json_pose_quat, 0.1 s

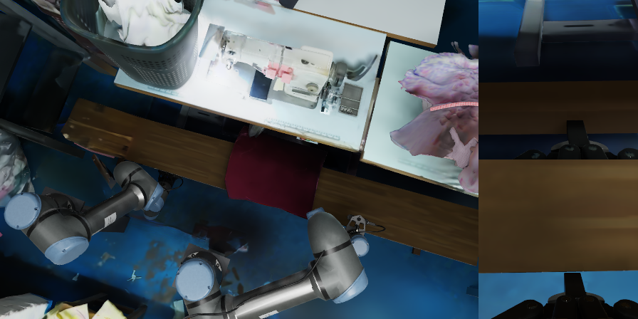R 371 -822 418, 25 -5 -97, 7 -100 7, 0. L 408 91 149, 82 7 -57, 9 -100 0, 0. Camera 170 -370 2155, 19 7 -98, 36 -93 0
{"right": {"position": [0.371, -0.822, 0.418], "rotation": [0.029, 0.991, 0.038, 0.127], "gripper": 0.000}, "left": {"position": [0.408, 0.091, 0.149], "rotation": [0.022, -0.885, -0.038, -0.463], "gripper": 0.000}}

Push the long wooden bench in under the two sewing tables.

{"right": {"rotation": [0.030, 0.991, 0.039, 0.127]}, "left": {"position": [0.408, 0.090, 0.149], "rotation": [0.021, -0.884, -0.039, -0.466]}}
